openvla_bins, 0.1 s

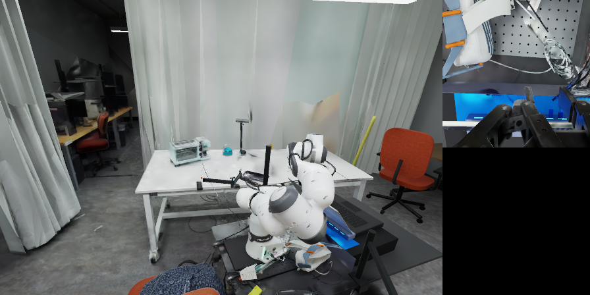R 475 259 1157, -1 95 31, -37 -29 88, 35. Camera 926, 0 -94 -34

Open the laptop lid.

138 124 131 129 128 128 99
